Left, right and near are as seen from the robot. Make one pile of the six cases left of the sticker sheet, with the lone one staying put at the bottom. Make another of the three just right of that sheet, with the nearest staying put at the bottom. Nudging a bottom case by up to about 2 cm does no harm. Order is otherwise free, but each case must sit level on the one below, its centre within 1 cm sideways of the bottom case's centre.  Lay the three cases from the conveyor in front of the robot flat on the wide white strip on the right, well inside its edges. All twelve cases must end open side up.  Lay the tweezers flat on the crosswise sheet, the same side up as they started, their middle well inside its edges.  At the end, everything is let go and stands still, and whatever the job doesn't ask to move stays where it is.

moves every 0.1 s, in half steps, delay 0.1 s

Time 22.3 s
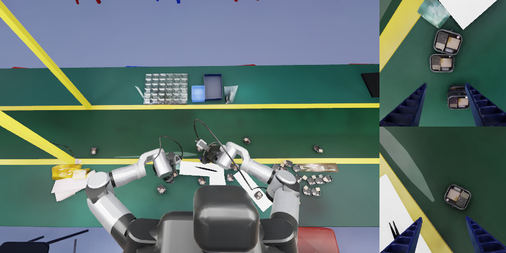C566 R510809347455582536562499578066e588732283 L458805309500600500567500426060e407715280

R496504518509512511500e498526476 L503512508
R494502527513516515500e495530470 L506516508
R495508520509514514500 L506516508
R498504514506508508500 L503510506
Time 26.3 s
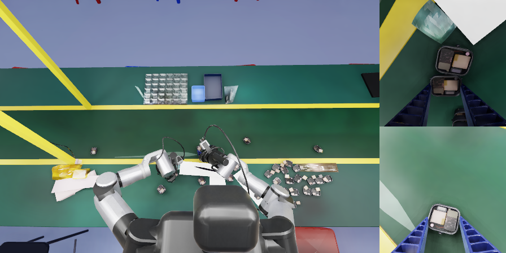C566 R508816356451564559577500564047e584745270 L459817312500600500566500425044e412721281

R500460500 L500460500
R518456487501498501490 L499462501
R535466472501496501490 L499476499
R550482462500496500490 L496482493
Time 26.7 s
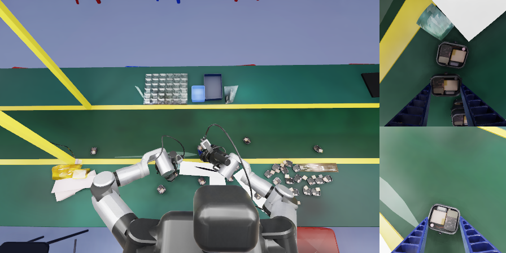C566 R510810354450564559576500565047e589744269 L459811312500600500566500425044e410718281

R547484459500496500490 L494484492
R548488458500496500490 L496484490500498500490
R547488456500496500490 L496486490
R548490458501496501490 L494486489
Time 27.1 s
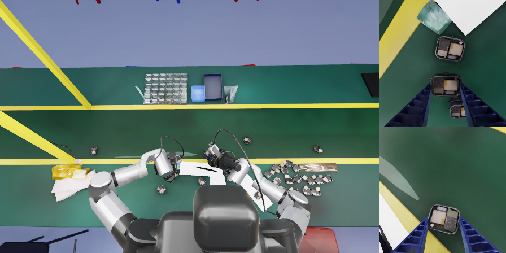C566 R521808345449564557574500567047e601740263 L459808310500600501566500425044e409716280

R547490459501494501490 L493486487
R550492459 L494486486
R548494458500496500490 L495486487500498500490
R548496455499496501490 L494490486
